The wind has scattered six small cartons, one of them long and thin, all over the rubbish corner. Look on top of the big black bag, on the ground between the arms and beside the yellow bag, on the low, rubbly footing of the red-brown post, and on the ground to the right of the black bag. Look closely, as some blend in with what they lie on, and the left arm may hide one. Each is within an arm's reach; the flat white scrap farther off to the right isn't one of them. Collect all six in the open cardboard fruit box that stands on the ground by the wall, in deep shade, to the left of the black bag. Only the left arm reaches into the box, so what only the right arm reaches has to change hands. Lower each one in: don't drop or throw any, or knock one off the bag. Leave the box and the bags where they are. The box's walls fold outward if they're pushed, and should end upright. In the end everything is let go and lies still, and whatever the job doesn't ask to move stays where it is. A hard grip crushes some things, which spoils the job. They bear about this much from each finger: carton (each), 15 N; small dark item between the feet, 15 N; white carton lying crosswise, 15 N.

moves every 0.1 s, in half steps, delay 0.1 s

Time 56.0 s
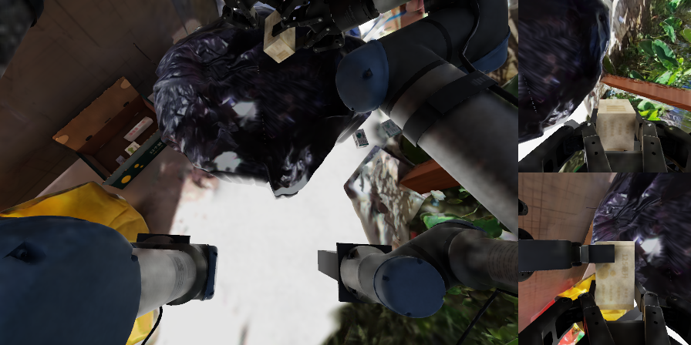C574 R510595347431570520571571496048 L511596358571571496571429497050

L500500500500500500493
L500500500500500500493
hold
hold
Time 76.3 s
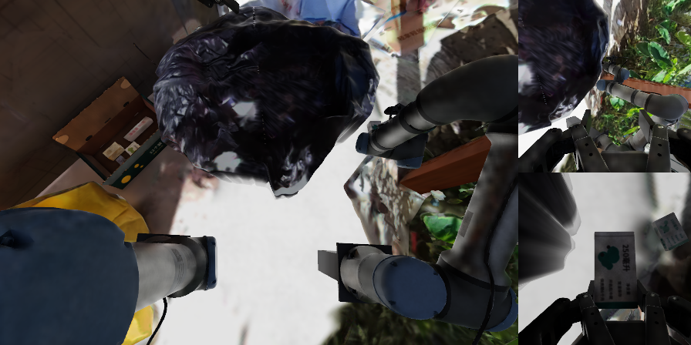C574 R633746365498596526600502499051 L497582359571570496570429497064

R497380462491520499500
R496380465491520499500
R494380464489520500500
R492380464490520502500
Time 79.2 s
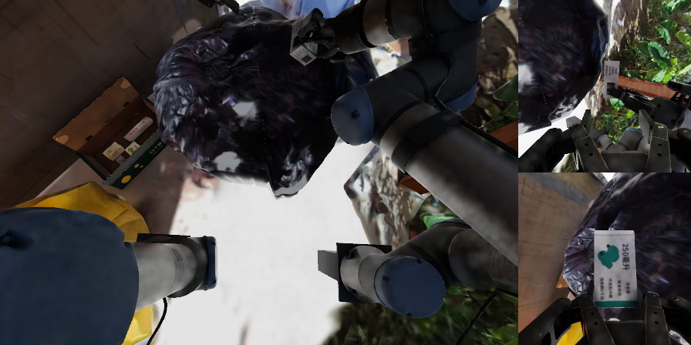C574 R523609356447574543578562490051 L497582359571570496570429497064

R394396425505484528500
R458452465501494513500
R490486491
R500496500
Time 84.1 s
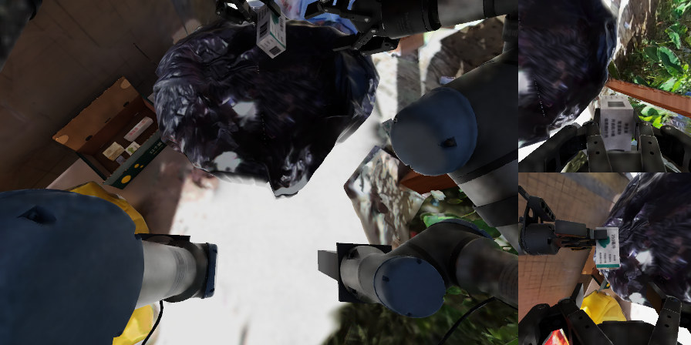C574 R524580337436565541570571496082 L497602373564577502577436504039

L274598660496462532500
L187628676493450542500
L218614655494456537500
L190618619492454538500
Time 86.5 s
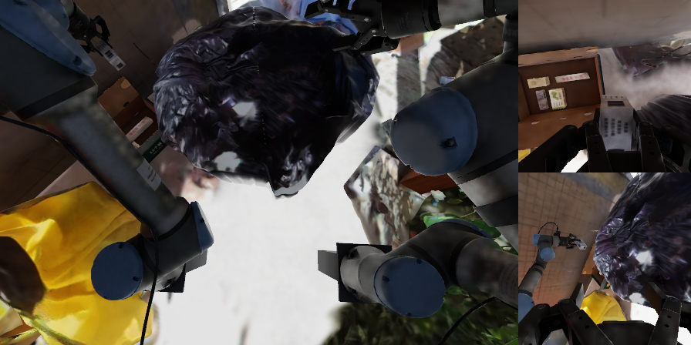C574 R524580337436565541570571496082 L352692417503599511572490569039

L445714466494492502500
L449754445493492503500
L457724448492492501500
L470718432492494501500
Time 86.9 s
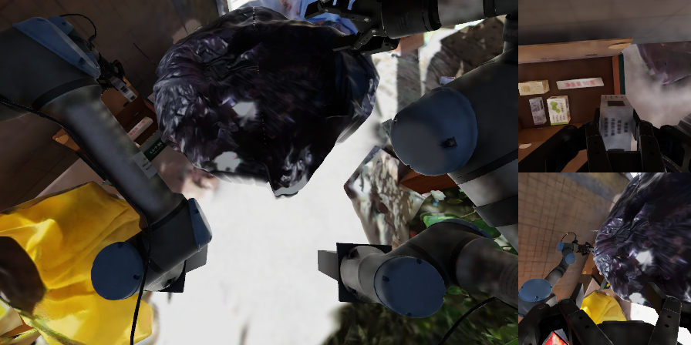C574 R524580337436565541570571496082 L344730409501600507569494572039

L479730411492492501500
L484702420494494502500
L498674416494494502500
L506662413494494502500
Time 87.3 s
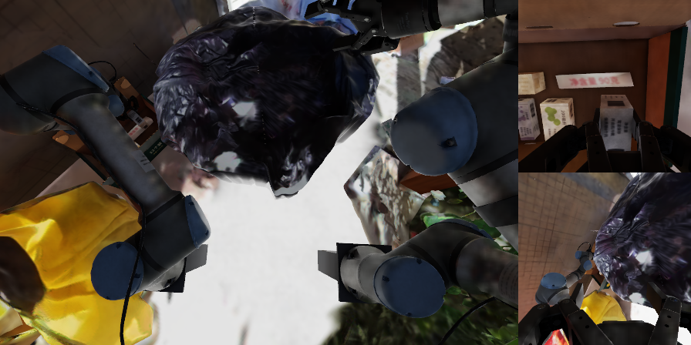C574 R524580337436565541570571496082 L342761397500600504566497575039

L511686394494494500500
L510612429
L506548467
L501512491
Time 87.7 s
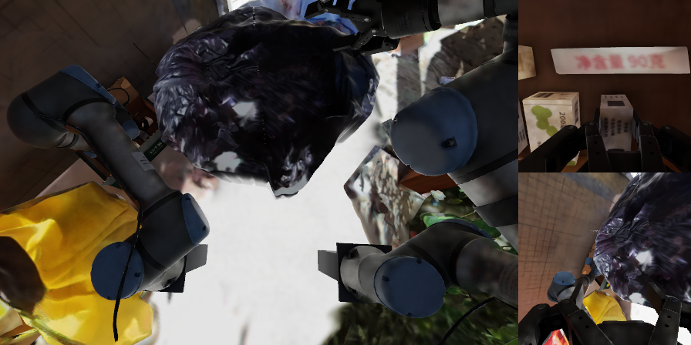C574 R524580337436565541570571496082 L344787383500600501565500576039

hold
hold
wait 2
L499500498498498501513
L500500500498498501513
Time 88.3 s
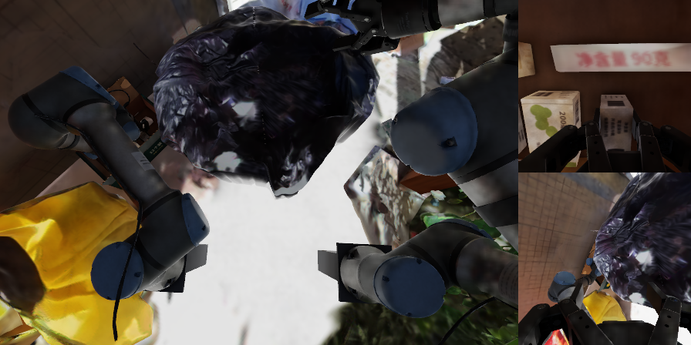C574 R524580337436565541570571496082 L344787383500600501564500576039

L500500500500498500513
hold
L498460494
L492420486
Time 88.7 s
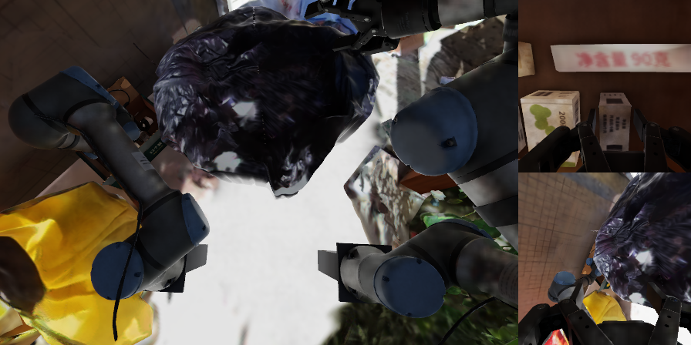C574 R524580337436565541570571496082 L344786383500600501564500577052

L491426489
L494466496
hold
hold
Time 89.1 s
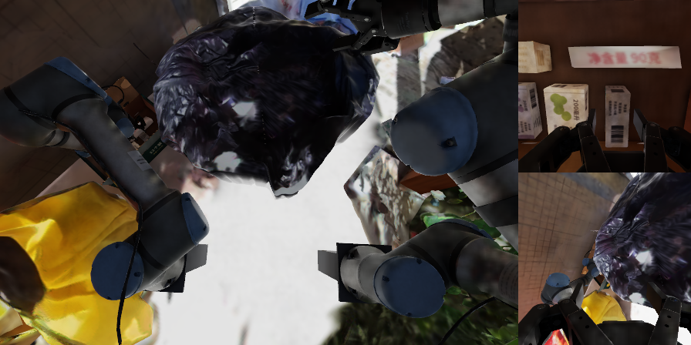C574 R524580337436565541570571496082 L343777381500600501564500577052

hold
R505506511498500496500
R522518538500502489500
R550540581498504479500
R584568621496508469500
R622592649491508463500
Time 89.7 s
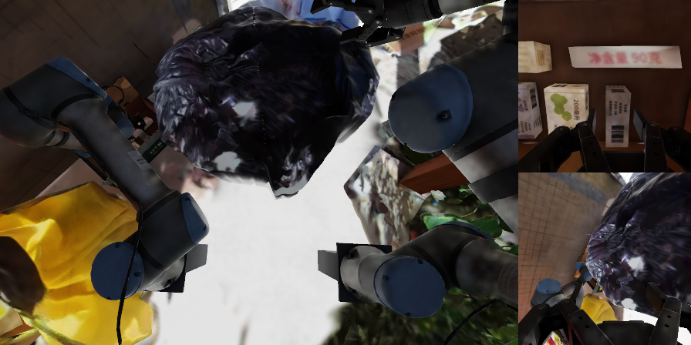C574 R532586349445572541578563494082 L343777381500600500564500577052

R659616662487506458500
R699638663480504456500
R732660649475502456500
R657610589482500473500
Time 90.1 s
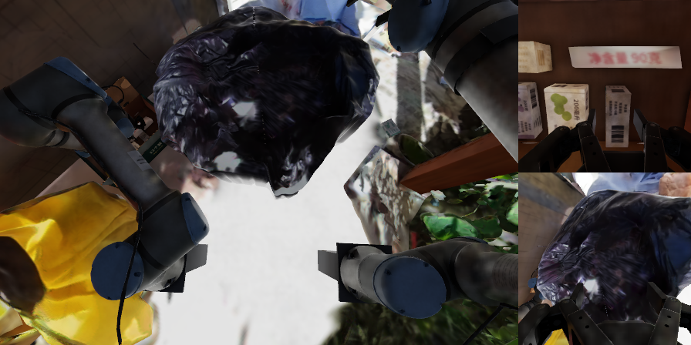C574 R566609378468588535591539486082 L343777381500600501564500577052

R673620568479498476500
R701640554473496476500
R681624547475496480500
R673622522475494486500
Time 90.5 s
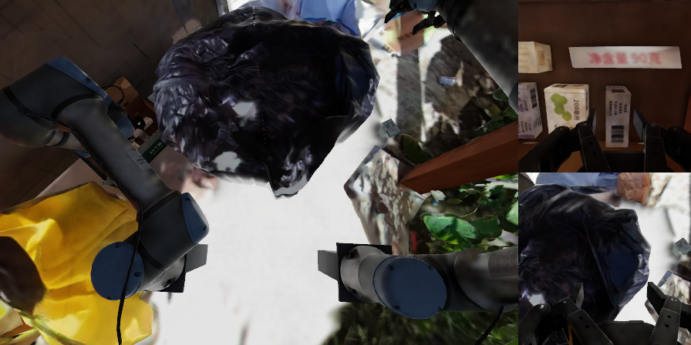C574 R602632389481596519596522484082 L343777381500600501564500577052

R685632504472494490500
R666618503477496490500
R642604487478494494500
R631600477479494496500
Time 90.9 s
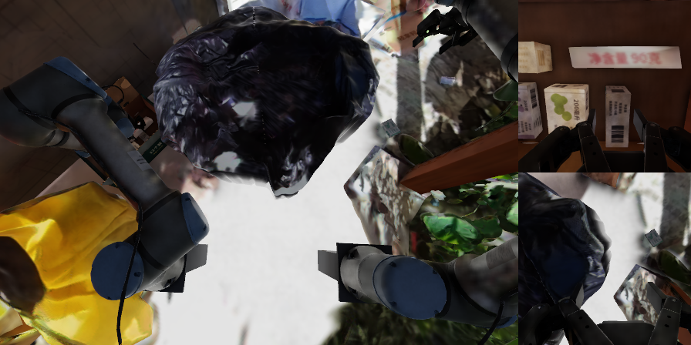C574 R631652388486599505598514484082 L343777381500600501564500577052

R651614468477492496500
R592574475485496500500
R540536488494498500500
R509514496
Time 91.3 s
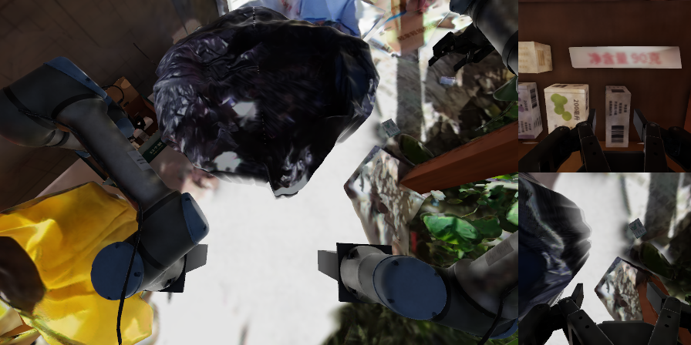C574 R647664385487599496598512486082 L343777381500600501564500577052

R499508498
R498504501
R498504501
R498504501
R500504500
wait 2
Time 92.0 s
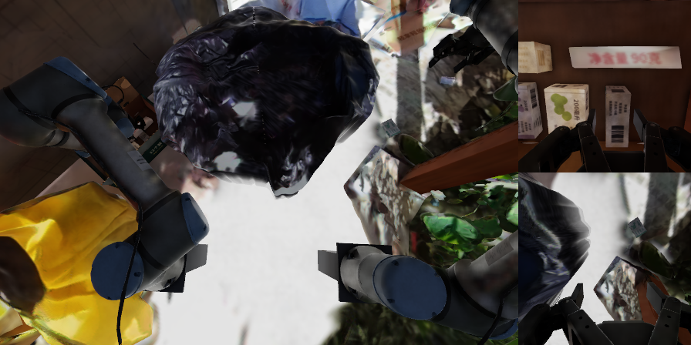C574 R647664384487599496598512486082 L343777381500600501564500577052

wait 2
R505514507500498500500
R517548525501490497500
R535598553500482496500
R552652574501472493500
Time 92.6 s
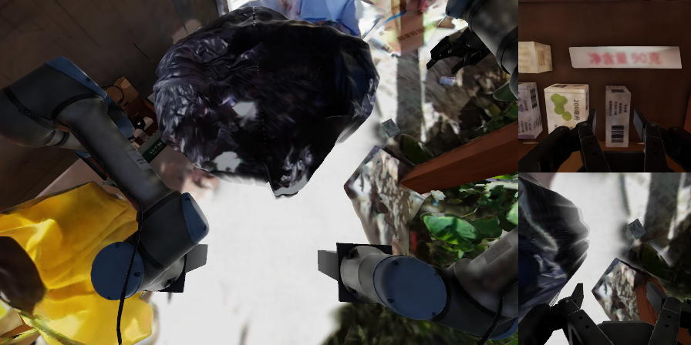C574 R649672389489599496599511491082 L343777381500600501564500577052

R565700584501466493500
R570740577503460492500
R570766564501458491500
R562780541501458491500
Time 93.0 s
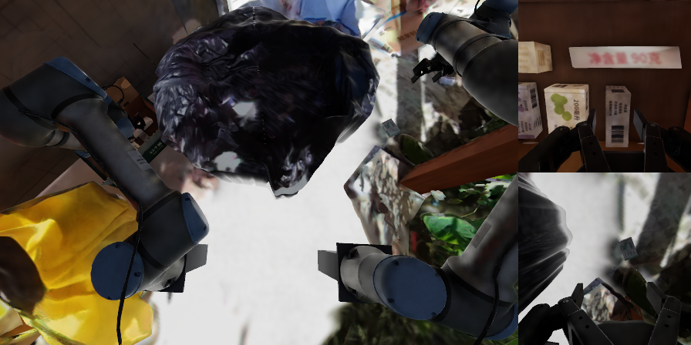C574 R661713403495600495599506515082 L343777381500600501564500577052

R556778520498460490500
R547762498499462492500
R534726484497466493500
R523676478498474496500
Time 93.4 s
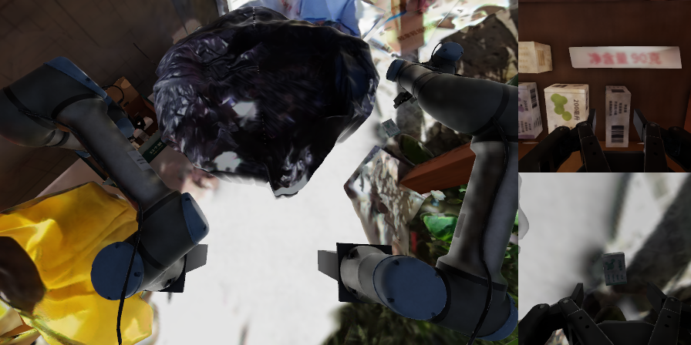C574 R670762404502600493592501539082 L343777381500600501564500577052

R514610481498484496500
R509548490499494498500
R503510497
R501500502
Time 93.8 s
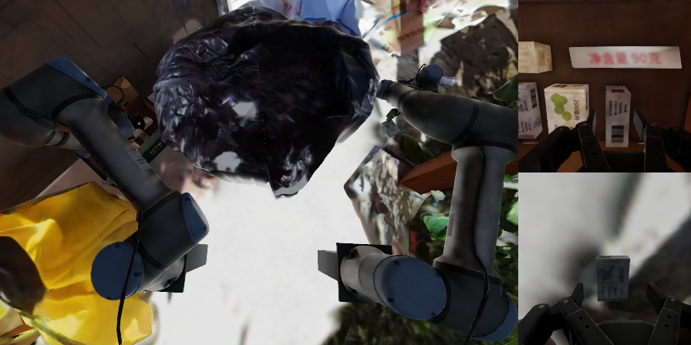C574 R671775402504600493589500545082 L343777381500600501564500577052

hold
hold
hold
hold
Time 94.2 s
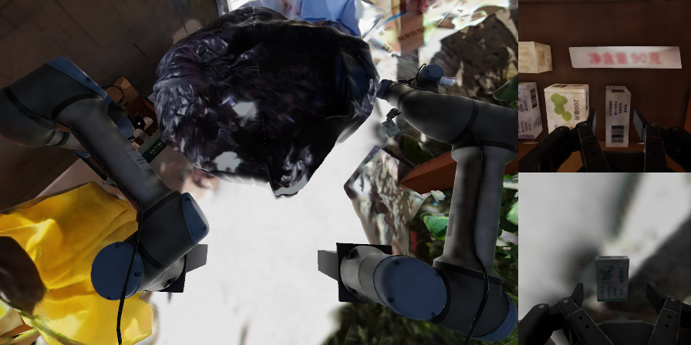C574 R671776402504600493589500545082 L343777381500600501564500577052

R501522502
R502570504497500499500
R503612501495500498500
R501606497494500496500
R498558496
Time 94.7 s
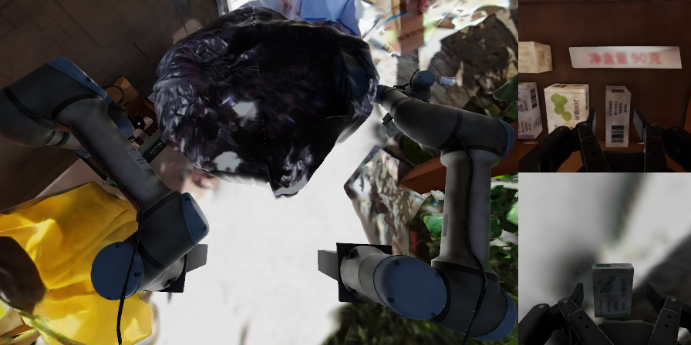C574 R672791402505599490590500545082 L343777381500600501564500577052

R499516498
hold
hold
hold
R500500500500500500479
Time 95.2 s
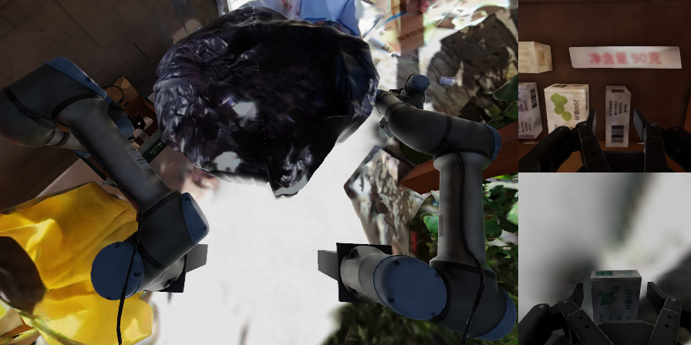C574 R672793402505599490590500545081 L343777381500600501564500577052

R500500500500500500479
R500498500500500500481
hold
hold
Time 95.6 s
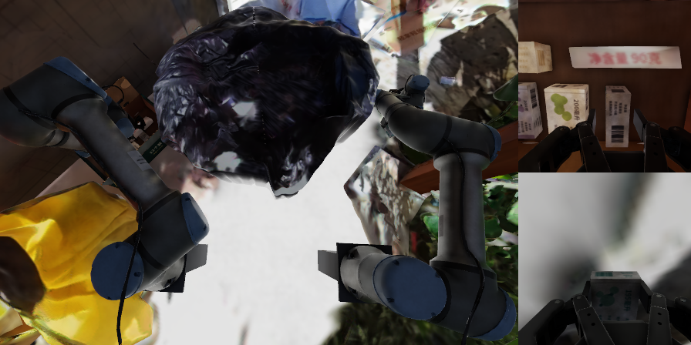C574 R672793401505599489590500545061 L343777381500600501564500577052

R500496504
R500496504
R500496504
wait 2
R501498502500500500505
R501500502500500500505
R500500500500500500496
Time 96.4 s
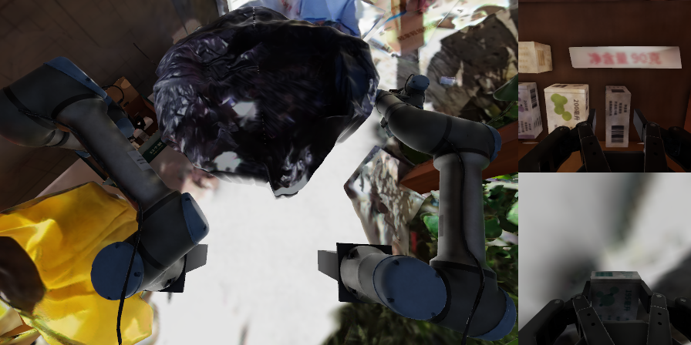C574 R672793402505599490590500545066 L343777381500600501564500577052

R499502498500500500494
R498502496500500500495
hold
hold
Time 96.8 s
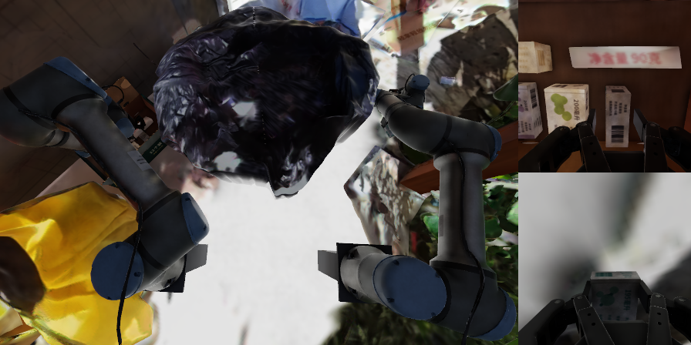C574 R672793402505599490590500545060 L343777381500600501564500577052

hold
hold
R498456501 L497454488500508496500
R496410502499502503500 L495410476503514492500
R492372501500504506500 L497374467504516490500
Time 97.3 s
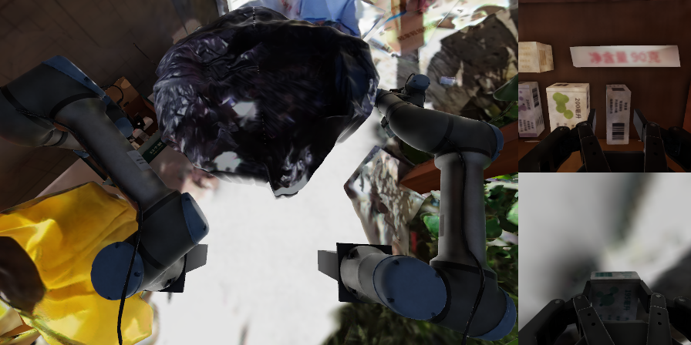C574 R671783402504599489590501544060 L342767378503600501568497573052

R489372500499506509500 L503376464504512490500
R484374493497506510500 L513378462504512490500
R482374492497506510500 L519380462504512490500
R475376486498506512500 L528380463504512490500
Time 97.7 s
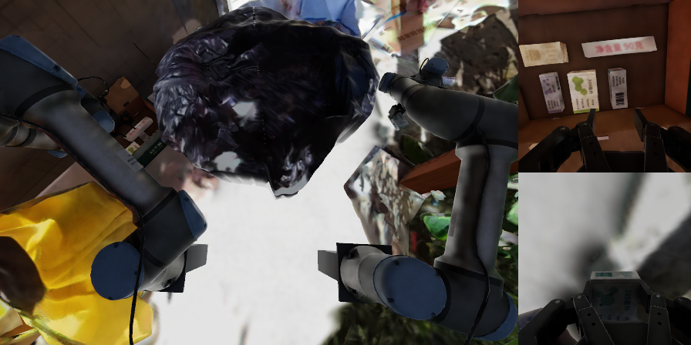C574 R667761401498599488591507541060 L345745372510599504573490568052

R470378484498508512500 L533380465504512490500
R464380480498508512500 L542382465506512489500
R459380480497508510500 L547384468506512489500
R453382476497506510500 L552386470504512488500
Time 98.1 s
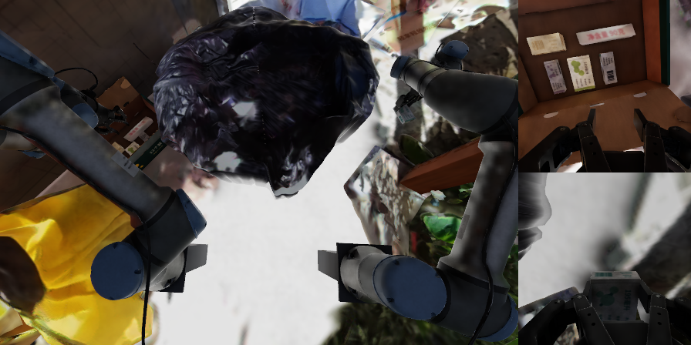C574 R660739397490599486592514536060 L352723365517598506577483562052

R449384476497506510500 L557388470504514490500
R445386471500506511500 L562392472504514490500
R440388470500508511500 L567392473504512490500
R437390467498508512500 L570394476504512490500
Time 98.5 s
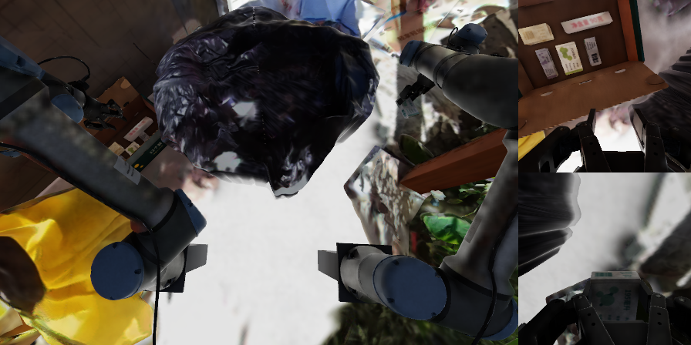C574 R652721392484598486592520533060 L362705361523597507580477556052

R432392467498508512500 L575396478504512490500
R429396464498506512500 L578400479504514490500
R427398463498506512500 L580402480504512490500
R425400464497506510500 L583404481504512490500
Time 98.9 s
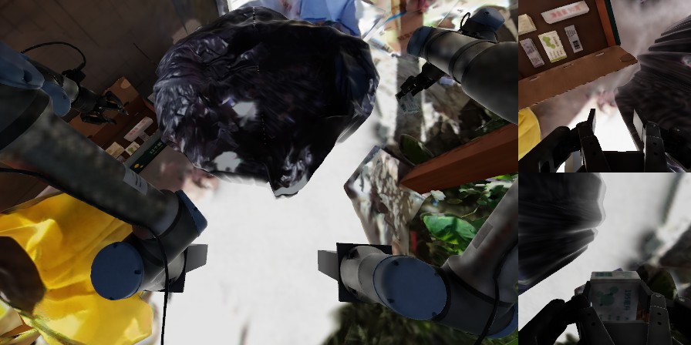C574 R639702386476596486592527528060 L375686357530595507582470549052

R422402463497508510500 L584406483504512490500
R418406462497508510500 L585408485504512490500
R418406462498506512500 L585410485504512490500
R414408464498506512500 L587412486504512490500
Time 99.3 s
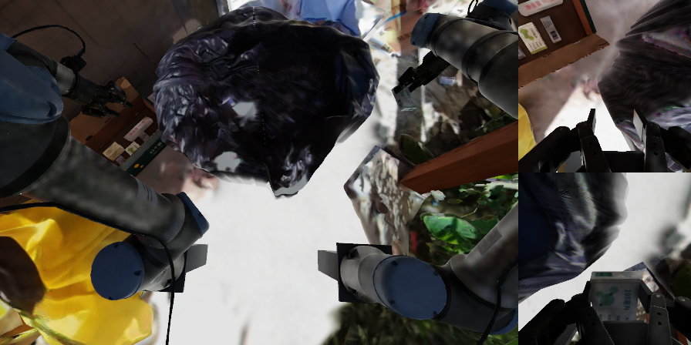C574 R622683378468594485591535523060 L392667353538592507583463541052

R414410464498506512500 L587414486504514490500
R411412463498508512500 L586414488504512490500
R409414464498508512500 L587414490504512490500
R407414463498508512500 L588416492504512490500
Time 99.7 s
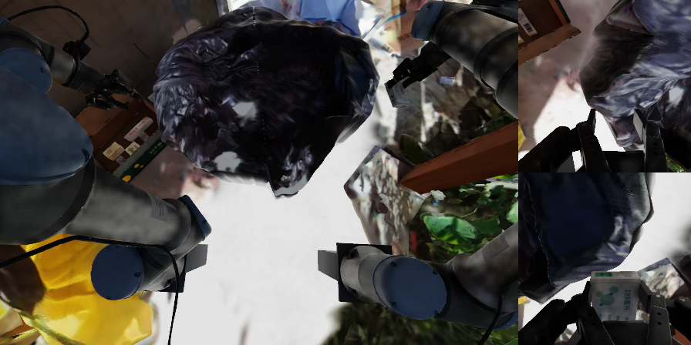C574 R606667371460591486589542518060 L408652351544589507583456534052

R406416465497506510500 L589418491505512491500
R406418465497506510500 L589420491505512491500
R405420468498506512500 L589420491505512491500
R403420469498508512500 L590422493504512490500
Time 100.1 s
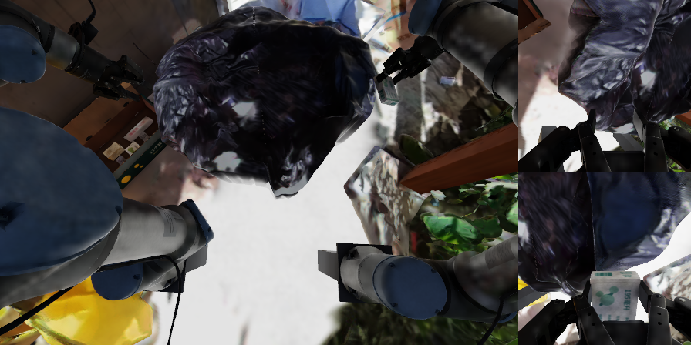C574 R588652365454588486587548514060 L424637349550586506583450526052

R401420469498506512500 L590422493504512490500
R398422473497506510500 L592424493504512490500
R398424473498506512500 L593424494504512490500
R397424475498508512500 L593424494503510490500
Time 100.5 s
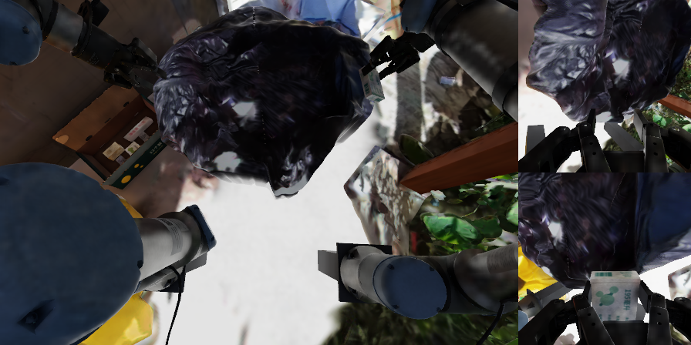C574 R572639361448584487584553510060 L439625348555583504581445519052

R398424477498508512500 L594424496503510490500
R395424482498508512500 L593424494505510491500
R394424485498506512500 L595426495505512491500
R393426488498506512500 L595426495504512490500
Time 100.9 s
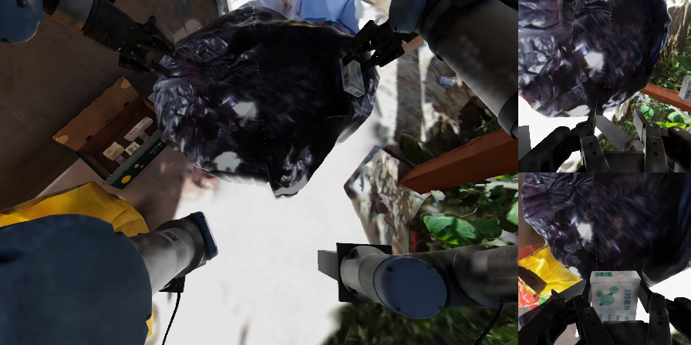C574 R550624357441580488580560505060 L458609347561579502579439512052

R394426489497506510500 L598428497504512490500
R393424496498508512500 L598428497504512490500
R392422501500508511500 L600428496504512490500
R393424507500508511500 L600426496503512490500
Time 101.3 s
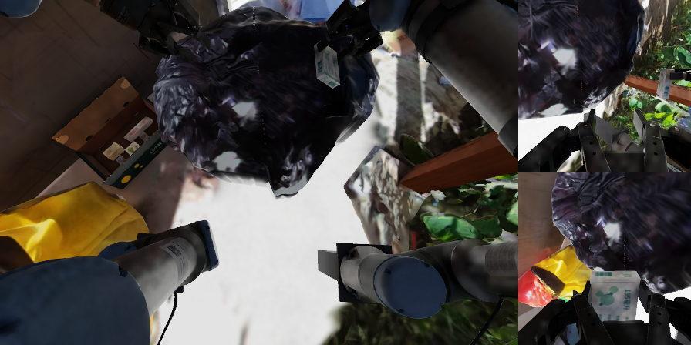C574 R531611356435575490576565500060 L476596346566575500575434504052

R393424509500506511500 L601428498503512490500
R394424515498506512500 L602428497504512490500
R393424518498506512500 L602430497504512490500
R433456515499504507500 L566456499503508492500
